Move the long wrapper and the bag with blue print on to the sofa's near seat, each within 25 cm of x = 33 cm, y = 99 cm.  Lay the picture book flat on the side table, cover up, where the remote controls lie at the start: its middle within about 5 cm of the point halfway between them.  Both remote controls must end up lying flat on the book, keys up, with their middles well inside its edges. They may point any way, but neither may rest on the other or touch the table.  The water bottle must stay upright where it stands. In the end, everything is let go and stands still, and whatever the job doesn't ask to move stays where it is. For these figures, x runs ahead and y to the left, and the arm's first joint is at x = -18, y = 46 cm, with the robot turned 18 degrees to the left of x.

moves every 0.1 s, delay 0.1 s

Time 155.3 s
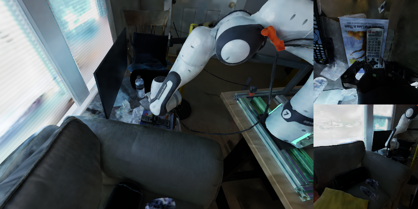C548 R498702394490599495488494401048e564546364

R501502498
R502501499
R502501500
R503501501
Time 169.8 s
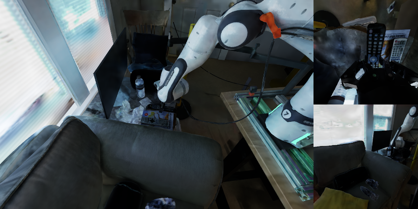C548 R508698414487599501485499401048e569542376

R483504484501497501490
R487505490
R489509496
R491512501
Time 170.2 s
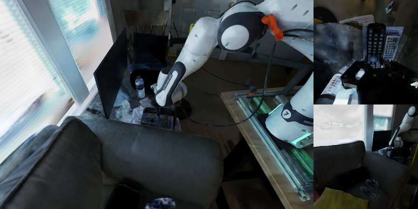C548 R505698409487599500488499401048e568542373

R492515503
R491517504
R489518504
R488518504
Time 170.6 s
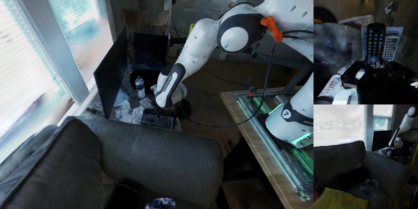C548 R506700408487599500488499401048e567543373

R488517504
R489514504
R489511505
R490509505
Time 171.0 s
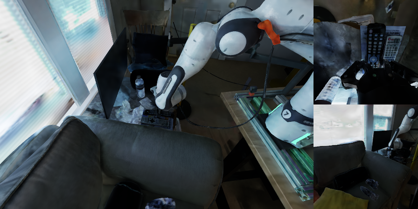C548 R505702408487599500488499401048e567546372

R490508505
R491507504
R492507504
R495506503
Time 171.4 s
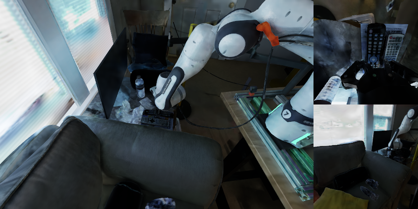C548 R503703409486599501488499401048e567548372

R497504502
R499502501
hold
hold
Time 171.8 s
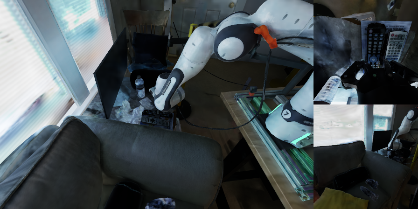C548 R502704409486599502488500401048e567549372

hold
hold
R501500500500500500514
R501500500500500500511
R501500499500500500511
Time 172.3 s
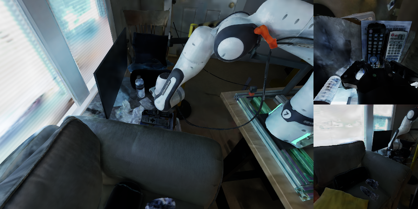C548 R502704409486599502488500401057e567549372

hold
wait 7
R500480500
R500461499
R504439497503500499500
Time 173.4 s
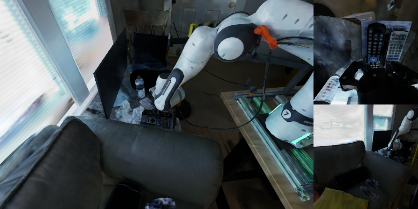C548 R501701410485599502488501401059e567544371

R509422493505500498500
R515413489507500496500
R518433487505500496500
R522433485506500496500
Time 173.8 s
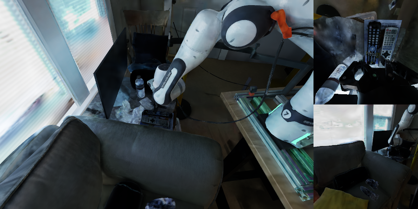C548 R499682410485599508489507401059e567532366

R522456488504501497500
R520471492502501497500
R516484495
R513492498
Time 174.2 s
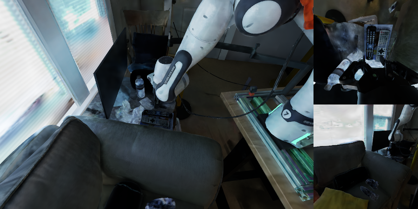C548 R502673407487598512488510401059e567522359

R511495499
R508495499
R505494498
R503494498
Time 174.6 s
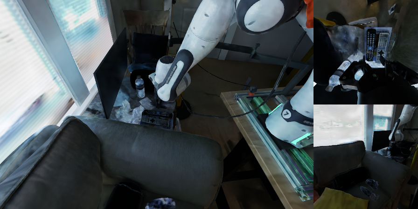C548 R505672407489599512488510401059e568520359

R501496499
R500498499
hold
hold
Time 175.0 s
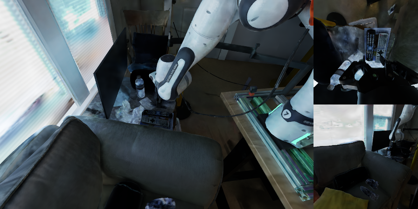C548 R505671407488599512488510401059e568519359

hold
hold
hold
hold
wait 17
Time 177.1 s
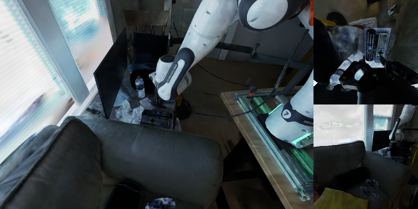C548 R505671407488599512488510401059e568519359

hold
hold
hold
hold
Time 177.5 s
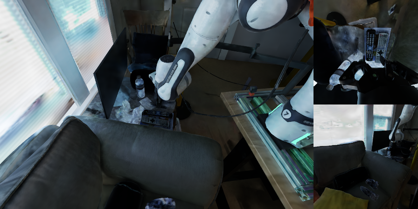C548 R505671407489599512488510401059e568519359

done
